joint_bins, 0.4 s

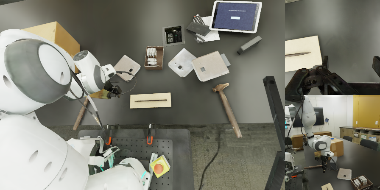R joints 19 31 1 -136 1 155 27, 394 150 116, -21 -5 -98, 14 99 -8, 77. Camera 147 -203 954, 28 20 -94, 3 -98 -20

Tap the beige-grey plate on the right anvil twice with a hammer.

107 126 123 123 124 126 99 219
